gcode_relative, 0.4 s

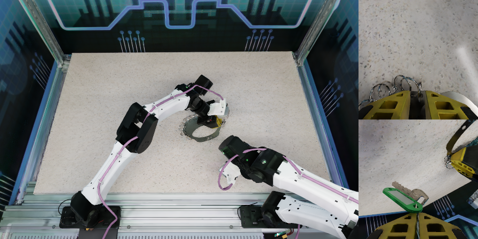R 205 -216 129, 66 -11 -74, 54 77 36, 3. L 368 -159 20, -19 -69 -70, -96 27 0, 16. Camera -159 -2 953, 50 1 -86, 0 -100 -1

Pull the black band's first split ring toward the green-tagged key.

T1 G91 G1 X-0.2 Y0.3 Z-0.2 A0.1 B0.1 C0.1 S0.0
T2 G91 G1 X-2.7 Y0.5 Z-0.1 A0.5 B-0.1 C0.0 S0.0
